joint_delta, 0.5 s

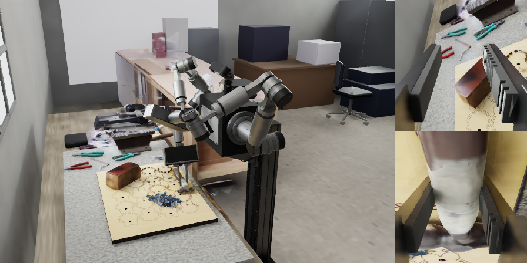R joints 44 123 -36 -89 -28 -19 -6, 338 93 34, 3 42 -91, -100 8 0, 26. L joints -84 59 100 -108 -43 -71 -38, 490 200 388, 16 -92 -35, -88 2 -47, 28. Torso joints 648. Base. Head 0 51. Camera 795 1514 835, -33 -88 -34, -94 35 0

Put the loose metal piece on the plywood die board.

R504480515489469494523513 L500500500500500500500498 B500500500 E500499
